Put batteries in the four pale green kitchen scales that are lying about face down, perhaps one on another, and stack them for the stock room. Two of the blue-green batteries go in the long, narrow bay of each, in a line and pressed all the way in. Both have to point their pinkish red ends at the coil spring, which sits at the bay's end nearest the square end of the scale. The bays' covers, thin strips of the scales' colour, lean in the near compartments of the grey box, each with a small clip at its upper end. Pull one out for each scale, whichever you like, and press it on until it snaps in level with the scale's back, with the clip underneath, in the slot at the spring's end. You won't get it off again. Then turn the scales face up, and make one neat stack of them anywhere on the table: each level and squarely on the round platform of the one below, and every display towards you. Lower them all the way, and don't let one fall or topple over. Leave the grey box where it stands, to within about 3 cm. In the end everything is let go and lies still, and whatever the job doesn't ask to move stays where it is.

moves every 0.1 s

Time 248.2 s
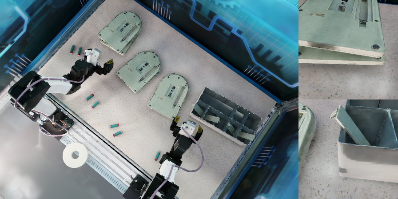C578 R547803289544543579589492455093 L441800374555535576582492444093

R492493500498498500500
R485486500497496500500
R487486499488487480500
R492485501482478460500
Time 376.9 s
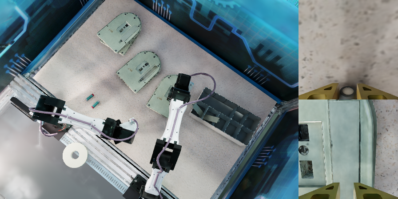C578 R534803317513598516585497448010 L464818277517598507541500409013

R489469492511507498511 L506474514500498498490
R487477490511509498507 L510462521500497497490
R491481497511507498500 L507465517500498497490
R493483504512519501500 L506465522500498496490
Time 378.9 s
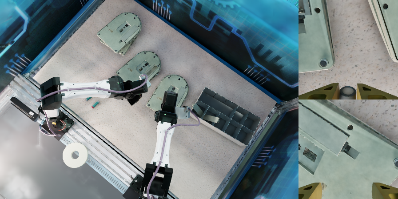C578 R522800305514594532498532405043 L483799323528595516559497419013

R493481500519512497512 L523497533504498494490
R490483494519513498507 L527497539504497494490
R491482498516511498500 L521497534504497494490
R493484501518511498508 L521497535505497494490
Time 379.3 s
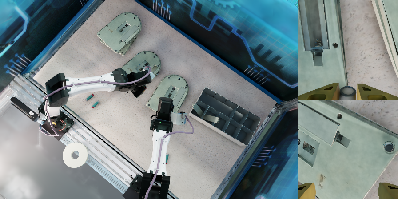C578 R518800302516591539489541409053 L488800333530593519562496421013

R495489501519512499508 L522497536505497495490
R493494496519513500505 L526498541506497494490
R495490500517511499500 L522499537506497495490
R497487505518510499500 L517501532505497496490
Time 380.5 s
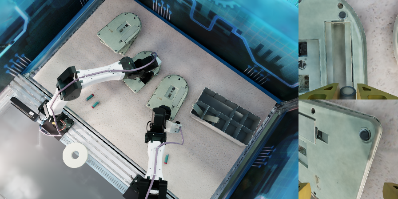C578 R515806299520583552472556422059 L498803351533591525566496425013

R500487503512505498500 L510499518505498497490
R500486503511504498500 L509498516505498497490
R500484504510503497500 L508497514505499497490
R500482505509503497500 L507497512505499498490
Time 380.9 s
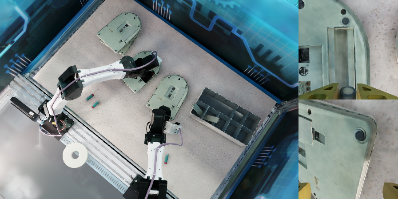C578 R515807299520582554470557424059 L498803352534591526567496426013

R500483504509502497500 L507497511505499498490
R501483504508502497500 L506497511504499498490
R501486503507502498500 L505497510504499498490
R501492503505502498500 L505498509503499498490
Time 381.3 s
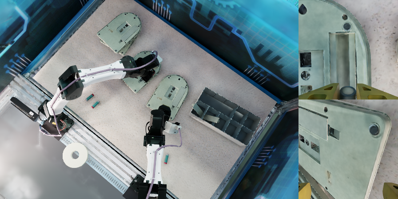C578 R515803300523578559471563428059 L499803354534590528567497426013

L504498507503499498490
L503499504
L501499501
hold
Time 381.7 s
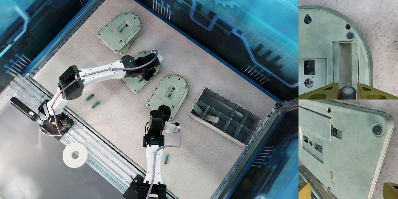C578 R515802300524577560470564429059 L500802355536588530568498426013

hold
L499501498
L499501498
L498501499
L499501499
L499501498
L499501499
L498501499
L499501499
L499501499
L499501499
L499501499
L499501499
L499501499
R500509500 L498511499499499502490
R500517501 L497520500498498504490
R499525502 L496526500498498506490
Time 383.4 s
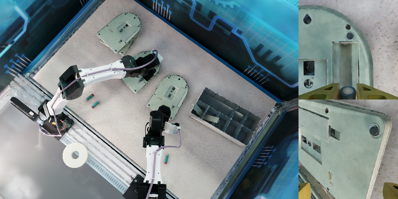C578 R515804300524576560470565430059 L500804355535589530568498426013

R499530504 L495530499497498506490
R499522504 L496521500498499505490
R500512505 L497511500499499502490
R501504509 L498505500
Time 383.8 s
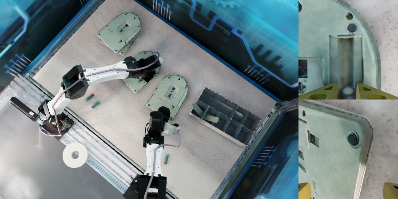C578 R515810300524577559470564429059 L499809355531591528568500426013

R503505512 L498504500
R504508514 L498504500
R505506517 L498504500
R506497521505499499495 L498504500
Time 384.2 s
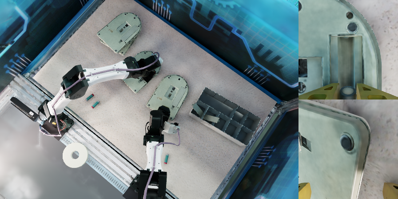C578 R515813301524578558470563428059 L499809355531591528568500426013

R507489524510499497495 L499503501
R507482521516499494488 L499503501
R506478516519499492491 L499502501
R506483511515500493495 L499502501
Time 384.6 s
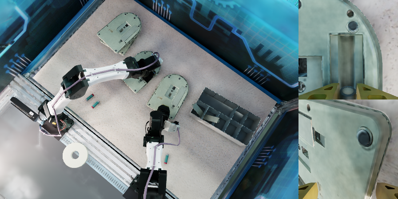C578 R515811304525571566472570435047 L499810355531591528568500427013

R507474514518500492491
R507470514519500491491
R507466515521501491495
R507464517520501492500
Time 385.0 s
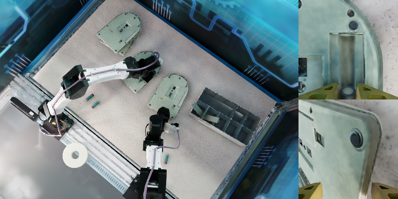C578 R516811303528565571475576440039 L499810355531591528568500427013

R506462518520501492491
R505461518520500492491
R504460518521500492495
R504461517521500492500
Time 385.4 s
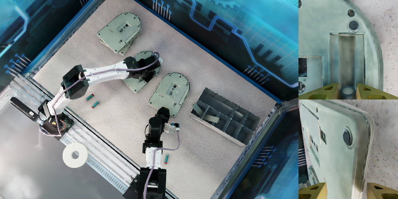C578 R517808304531557576479582447031 L499810355531591528568500427013

R504461516520500492500
R504465515517500494500
R504470514514500495500
R503474512512500496500
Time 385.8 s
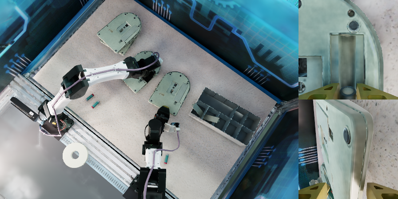C578 R517804306532550581481587454031 L499810355531591528568500427013

R503477511510501496500
R503479510509501496500
R503480510509500497500
R502482509508500497500
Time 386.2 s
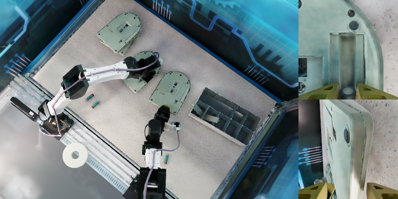C578 R518802307533546582483589457031 L499810355531591528568500427013

R501485508507500498500
R501490505504500499500
R500495504
R500498502
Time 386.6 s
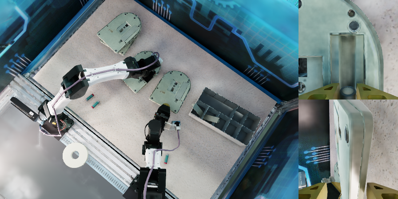C578 R518799308534542584484591461031 L499810355531591528568500427013

R500499502
R500499502
R500499502
R500499502
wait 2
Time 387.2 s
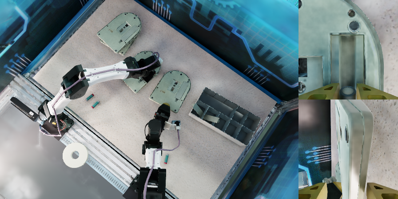C578 R518798309534541584484591462031 L499810355531591528568500427013

hold
R499502499
R499502499
R500502499
R499502499
R499502499
R499502499
R500502499
R499502499499500500469 L500500500500500501514
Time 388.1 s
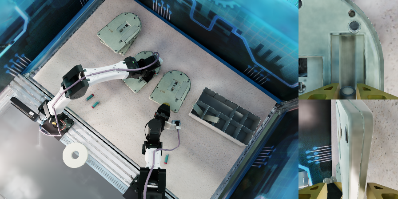C578 R518798309534541584484591462023 L499810355531591528568500427013

R499502499499500500469 L500500500500500501505
R500501500500500500486
R500501500500500500486
R500501500500500500486 L501499498
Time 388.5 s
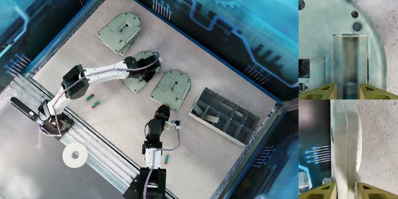C578 R518799309534541584484591462014 L499810356530591529569501427018

L501500497
L501499498
L501499498
L501499498
L500499497
L500499498
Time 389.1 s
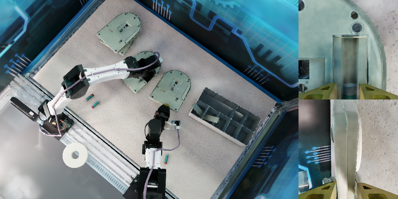C578 R518799309534541584484591462014 L499810356530591529569501427018

L501489498500500498500
L502479499501500495500
R497478497506499499490 L500463500500495493500
R495455495512498497490 L498448502498490491500
R492437493514497491490 L495437505496484488507
R490421494516496485490 L493428509496480484507
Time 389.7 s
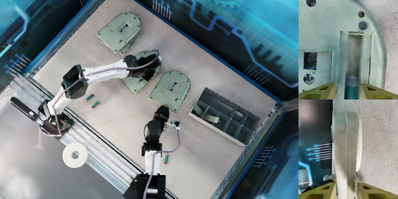C578 R516793307533540586488592462014 L498806356528592529575498434022

R490424497512496479490 L485430514495477481509
R494435498506497476490 L479437516494476480505
R498450499499499477490 L474450518494476480507
R500455500496500478490 L469465517493476482505
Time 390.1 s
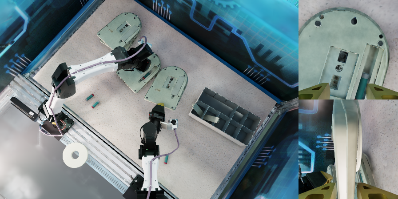C578 R512783306533536587509591459014 L490792363532589532587485454031

R501456500496500480490 L470476518492476482508
R501455500496499481490 L474478520493477480505
R501454499497499483490 L476476521495477478507
R501454499497499484490 L477474522497477477505
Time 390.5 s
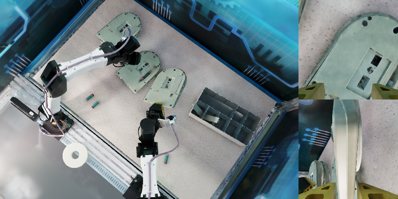C578 R511780306535543583525581448014 L477793369531590532595475479041

R501455498497499486490 L479472523498478476508
R501456498497499486490 L480471524498478475505
R501456497496499487490 L479473524498478476507
R501457497496499487490 L478473524498478476505
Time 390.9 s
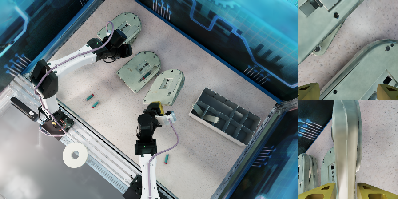C578 R509776306535550579537570439014 L466793377534587535593462504050

R501457496496499488490 L478474523498479476508
R502458496495498488490 L478474523499479476506
R502459495494498489490 L477475524499479476507
R502461495494498489490 L477477524500480476500
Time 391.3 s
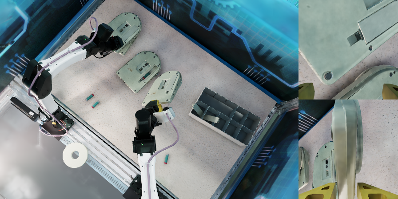C578 R508770306535556575546559434014 L455793384536585539583451528059

R502465496493497489490 L478481524500480476500
R501469496491496489490 L478485524500480476500
R501474496489496488490 L481491522501480476500
R500477496488495488490 L483495522502480476500
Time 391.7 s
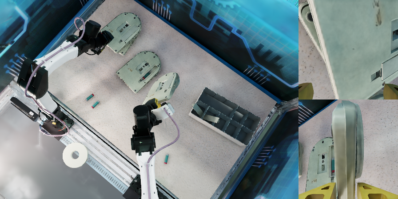C578 R507763305535562570555547431014 L444797391538582542566444550060

R500480495487493488490 L494489515504487480500
R500481494486492488490 L504479512507493484500
R500482494485491487490 L511472509509499487500
R497484495484488487490 L511473506508500489500
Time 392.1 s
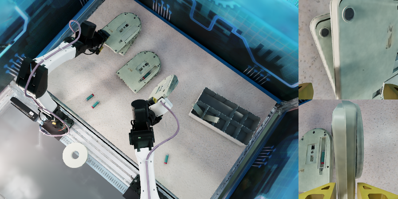C578 R506760305536569562565529430014 L442799393540580545556440557060

R496487494483486486490 L509476503507501491500
R495488493483484485490 L507477502507501492500
R495489492484483483490 L506479502507501493500
R495489491486482482490 L504484502506501495500
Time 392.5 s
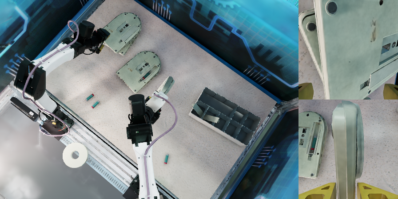C578 R503758304535575556579509439014 L443794394545575548552434554060

R496490492488482480490 L503492502503501497500
R498491493490482479490 L502499501
R500492495493483476490 L500503500
R503492496495484474490 L499503500
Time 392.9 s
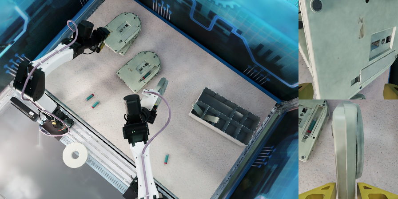C578 R500758303535576554590490458014 L444792394547573550551431552060

R505494497498486472490 L499503500
R507498497500487471490 L499503500
R509498499502489470490 L499503500
R510492500506489470490 L499503500
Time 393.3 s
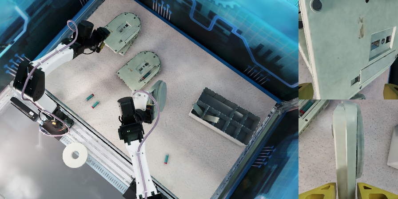C578 R498766302541574553591465478014 L444792394547573550551431552060

R511485502510491469490 L499503500
R512482503512492469490 L499503500
R512483504511494469490 L499503500
R512485505511495469490 L499503500
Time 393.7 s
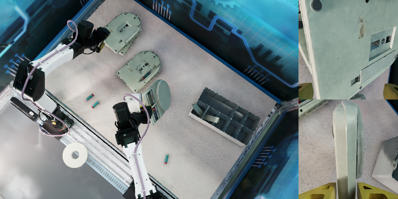C578 R497772302549563560582443494014 L444792394547573550551431552060

R513486504511497471490 L499503500
R513485503511499472490 L499503500
R513484503510500473490 L499502500
R513485504510501472490 L499503500
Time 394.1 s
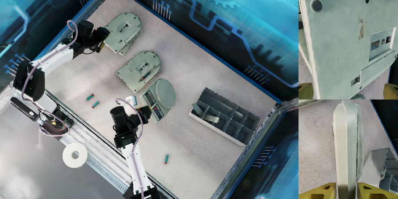C578 R497777303555552565566425503014 L444792394547573550551431552060

R512492503506502472490 L499503500
R512500502501503471490 L500503499
R512505502497503473490 L500502499
R512507500496504476490 L500502499
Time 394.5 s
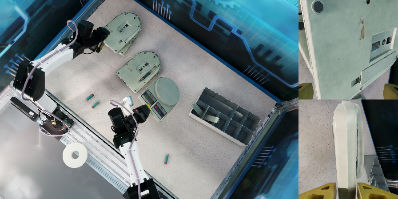C578 R497782304561543566548413511014 L444793394547573550551432552060

R512503498496504479490
R512495497500506484490
R511494496501506486490
R511494495501506487490
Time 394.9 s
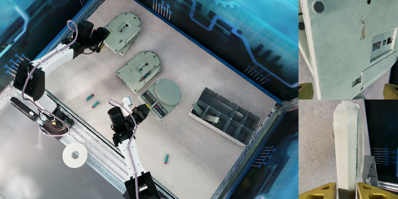C578 R497786305564541565538410519014 L444793394547573550551432552060

R511496495500506486490
R511497495499506487490
R512497495499506487490
R511496495499506487490
